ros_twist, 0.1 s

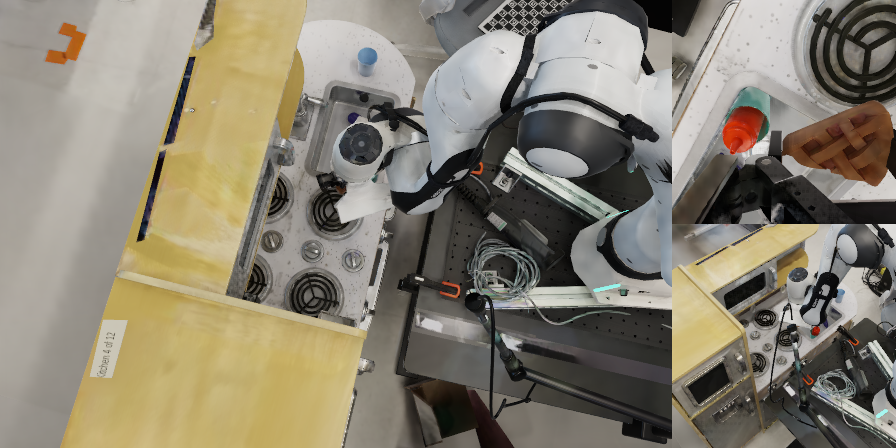R 535 -47 104, 6 -12 -99, 83 56 -2, 66. Camera 464 355 1353, 5 -23 -97, -96 -27 1

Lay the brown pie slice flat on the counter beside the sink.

twist: {linear: {x: 0.006, y: -0.147, z: 0.002}, angular: {x: -0.01, y: 0.00, z: 0.21}}
gripper: {position: 0.026}
